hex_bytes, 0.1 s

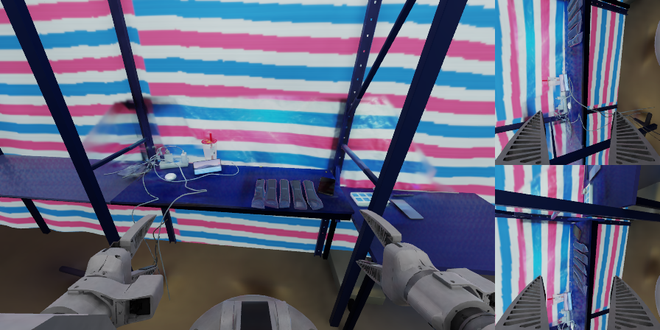R 284 382 355, 0 36 93, 0 93 -36, 119. L -235 391 348, 0 38 93, -3 93 -38, 119. Base. Camera 565, 0 46 89, 100 0 0

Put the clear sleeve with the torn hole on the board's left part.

80080080080080080002480080080080080080001E837822800
